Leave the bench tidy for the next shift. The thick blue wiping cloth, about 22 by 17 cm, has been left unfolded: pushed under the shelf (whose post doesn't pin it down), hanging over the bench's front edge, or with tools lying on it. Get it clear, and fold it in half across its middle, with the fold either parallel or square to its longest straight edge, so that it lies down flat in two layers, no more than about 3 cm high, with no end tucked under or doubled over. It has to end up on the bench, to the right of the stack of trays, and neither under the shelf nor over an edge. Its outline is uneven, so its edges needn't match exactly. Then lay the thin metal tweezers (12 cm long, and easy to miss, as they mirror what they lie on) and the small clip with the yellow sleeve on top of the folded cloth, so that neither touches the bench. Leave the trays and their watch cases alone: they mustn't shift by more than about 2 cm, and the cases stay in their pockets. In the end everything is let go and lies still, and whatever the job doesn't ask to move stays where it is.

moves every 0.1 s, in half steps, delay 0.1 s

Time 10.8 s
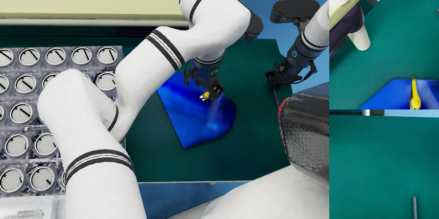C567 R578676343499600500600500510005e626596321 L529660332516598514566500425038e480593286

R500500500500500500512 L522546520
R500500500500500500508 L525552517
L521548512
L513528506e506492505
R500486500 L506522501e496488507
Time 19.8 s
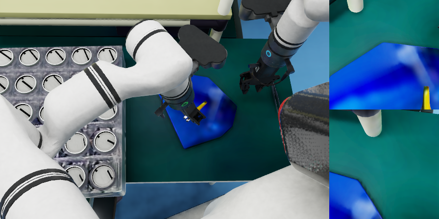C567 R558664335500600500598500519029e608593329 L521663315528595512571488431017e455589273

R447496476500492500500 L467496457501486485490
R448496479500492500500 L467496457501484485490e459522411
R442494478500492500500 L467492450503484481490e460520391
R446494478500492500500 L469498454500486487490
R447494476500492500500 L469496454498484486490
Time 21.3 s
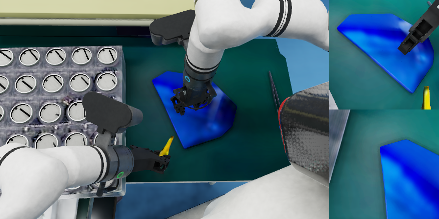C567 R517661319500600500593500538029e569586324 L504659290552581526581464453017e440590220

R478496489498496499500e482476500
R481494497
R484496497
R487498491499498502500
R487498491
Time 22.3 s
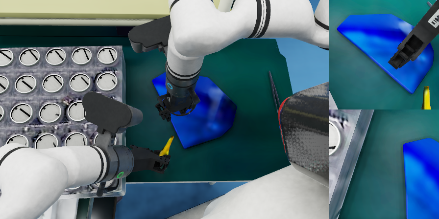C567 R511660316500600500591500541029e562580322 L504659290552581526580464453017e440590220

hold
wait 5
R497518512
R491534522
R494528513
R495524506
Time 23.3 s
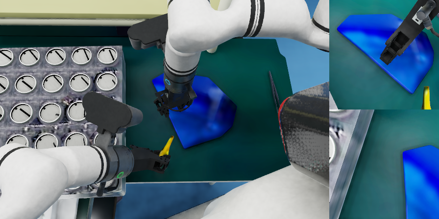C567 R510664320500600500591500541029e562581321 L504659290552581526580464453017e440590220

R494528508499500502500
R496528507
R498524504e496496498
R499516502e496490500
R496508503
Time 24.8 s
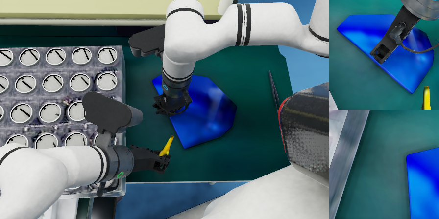C567 R509674322499600500591501540000e561582320 L504659290552581526580464453017e440590220

hold
hold
hold
hold
hold
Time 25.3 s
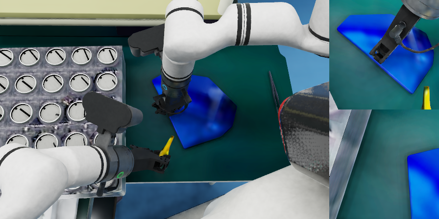C567 R509673322499600500591501540000e561581320 L504659290552581526580464453017e440590220

hold
R500500500500502500530
R500500500500500500530
R500500500500500500521
hold
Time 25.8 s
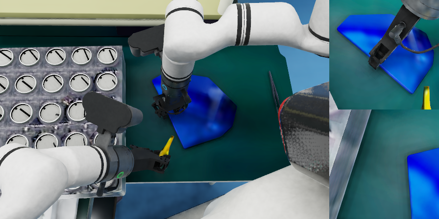C567 R509673322499600500592501540027e561581320 L504659290552581526580464453017e440590220

hold
hold
hold
R500504500
R501506498
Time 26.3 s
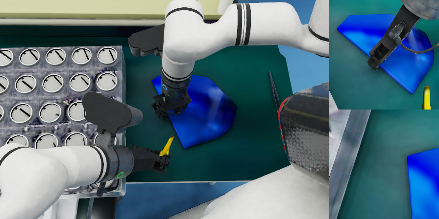C567 R509674322499600500592501540028e561581320 L504659290552581526580464453017e440590220

R502506496499498497500
R501506498
R500502496500500500471
R500502496500500500471
R502502501500500500484
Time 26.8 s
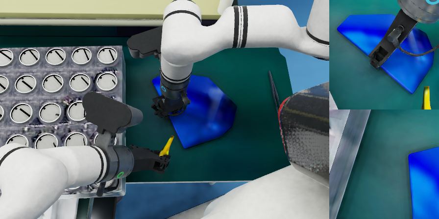C567 R509674321500600500592500540012e560582319 L504659290552581526580464453017e440590220

R502500501500500500492
R500500500500500500492
R502500501500500500492
hold
hold
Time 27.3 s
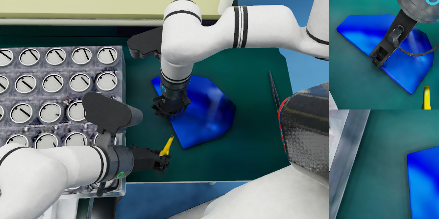C567 R509675321500600500592500540008e560582319 L504659290552581526580464453017e440590220

hold
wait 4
R499496488500512500492
R496494476500524500492
R499484475496520513492
R504476478492516525492
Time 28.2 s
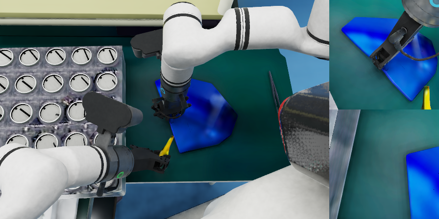C567 R508672316496600499596505529008e566583321 L504659290552581526580464453017e440590220

R517474502491512531492
R517474511491504536492
R518476513490502538492
R516476512490504538492
R517476511490504538492
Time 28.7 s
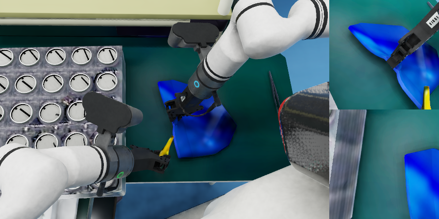C567 R511666316467594492591534524008e590589330 L504659290552581526580464453017e440590220

R519476511490502538492
R522478511490504538492
R522480509489504537492
R525482508489504537492
R527482509489506537492
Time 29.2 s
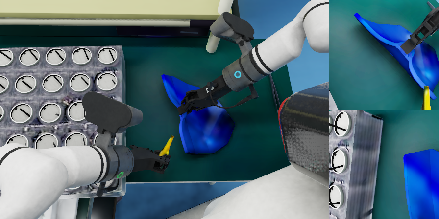C567 R515660318437576484573565521008e619597323 L504659290552581526580464453017e440590220

R530484508486504538492
R530488511486504538492
R532488511484506537492
R533486505484504537492
R544490506483504539492
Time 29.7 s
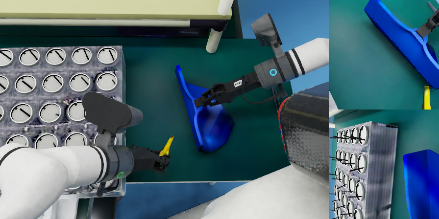C567 R524656321415549479547587515008e634604306 L504659290552581526580464453017e440590220

R550494507485504539492
R554504509489502528492
R551510509492500516492
R546510511497500512492
R535508510497500510492
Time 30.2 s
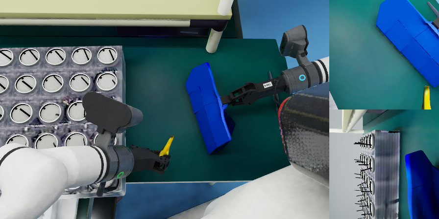C567 R539659324406526478525596507008e632610299 L504659290552581526580464453017e440590220

R513502504497500505492
R507502504
R513506506
R514510507
R509504504
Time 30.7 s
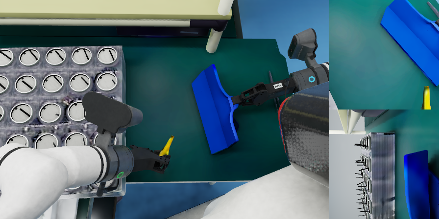C567 R545662325406524477523597506008e630610302 L504659290552581526580464453017e440590220

R505504504
R505504504
R505502504
R505502504
R505502504
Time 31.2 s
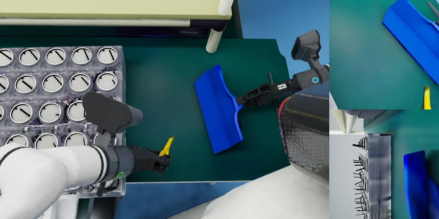C567 R549664326406524477523597506008e628610305 L504659290552581526580464453017e440590220

hold
R495496502
R495496502
R495498502
R495498502
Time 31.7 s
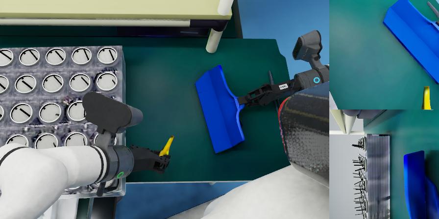C567 R549664326406524477523597506008e627609306 L504659290552581526580464453017e440590220

R495496502
R497498501
hold
hold
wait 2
R500500500500500500518
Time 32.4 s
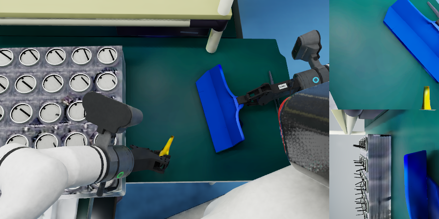C567 R549664326405523477522597506008e627609306 L504659290552581526580464453017e440590220

R500500500500500500518
R500500500500500500514
hold
hold
hold
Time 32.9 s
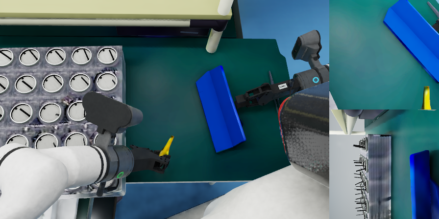C567 R549664326405523477522597506025e629609305 L504659290552581526580464453017e440590220

hold
R516498503503500490500
R534496508506500478500
R551504514508504466500
R551508514509504460500
R547508514509504460500 L512502512497494505490
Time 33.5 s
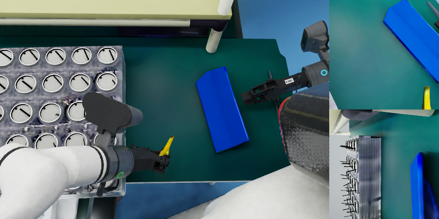C567 R553662328410539478538592509025e638604301 L504659290552581526580464453017e440591222

R542508514509506460500 L524502528494488508490
R539508512509504460500 L540500542494488513490
R539506512509504460500 L543502548492486516490
R538504514509504460500 L550500553494486517490
R534502517509502460500 L551500554492484516490
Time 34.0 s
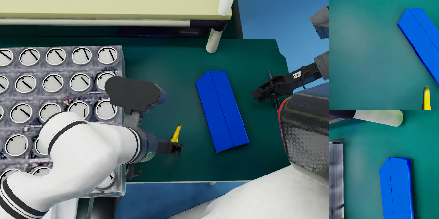C567 R562663330429569485568573510025e649591301 L511660298539589526590470469017e443596240

R534502517510502461500 L552500552493484514490
R531500518510502461500e495454542 L552500552492484516490
R532500516510502461500 L555502551490484515490
R530498517510500461500 L558500551490486515490
R532496516510500461500 L556502545489484517490
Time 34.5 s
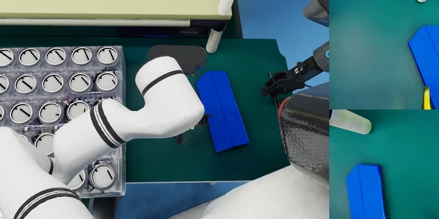C567 R570663332461592492591540509025e648579313 L523661314518596522598483492017e462598272

R527496518509500464500 L552500543490484515490e597482570
R516498512506498478500 L537500525494492508490
R511496510506498483500 L529500519495494506490
R516500503504502478500 L523502522494490508490
R511498505503500479500 L528500520496492509490
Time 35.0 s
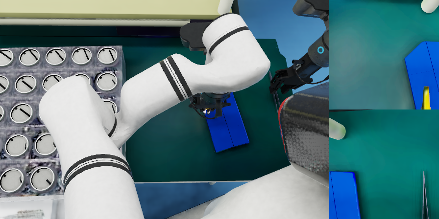C567 R576663335484599497598516509025e640574323 L531662322507598517600493505017e479593285

R508498506503500486500 L524502514496494507490e537464529
R505498504502500492500 L514500507e513466520
R505500503502500492500 L508496511499498502490
R507500504502500492500 L505500512498494504490
R505500504502500492500 L513500509496496503490
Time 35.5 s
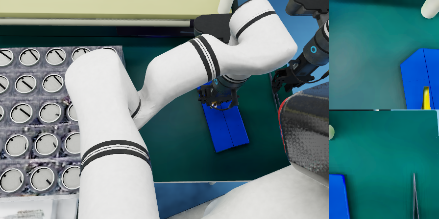C567 R577663336493600498599508509025e634573328 L534662325502599515600497509017e486588290

R505500503502502492500 L514502507496498503490e522474513
R505500503502500492500 L513502509498498504490e520472514
R507500504502500492500 L512498512498496504490
R503500504e489510504 L507498508
Re496510500 L507500499
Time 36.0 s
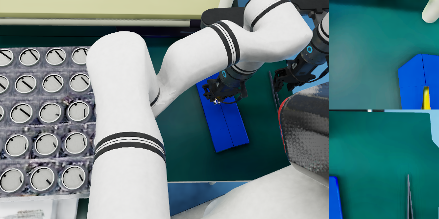C567 R578662336499600499600501509025e630573330 L536662328498599512599500513017e492583293

L504500497
R504502500
R504502500
hold
hold
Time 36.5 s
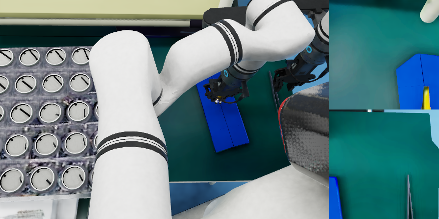C567 R578662336500600499600500509025e630574330 L537662328498599512599500513017e493583293

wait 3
R498516513 L498518513
R499532524 L497536523500498500490
R497540521 L497540521
R495536515 L499534511
R496524509 L498520504e499494502
R496520505 L497516501e496488505
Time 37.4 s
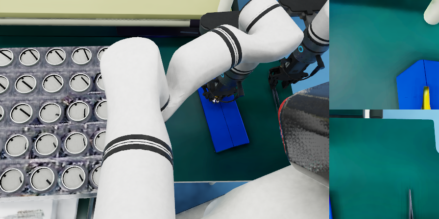C567 R579670342500600500600500509025e629577329 L537670331498599512599500513017e495585292

R496520503 L497512505
R496520503 L496512505
R497514501 L498508504
R498512499 L499504502
R498514499
